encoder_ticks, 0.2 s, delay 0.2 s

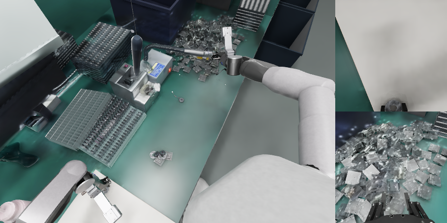R joints 62 58 -91 -55 107 3 -25, 613 -583 86, 70 -42 -58, -51 -86 0, 34. L joints -92 52 126 -99 26 -28 -51, 358 238 24, 1 -1 -100, -13 99 -1, 32. Camera 123 88 879, 39 -27 -88, -57 -82 0
2753,2703,1013,1427,3261,2086,1762,34,1004,2638,3483,918,2339,1734,1469,32

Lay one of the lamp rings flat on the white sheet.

2753,2703,1013,1427,3261,2086,1762,35,1012,2634,3485,923,2345,1738,1474,44
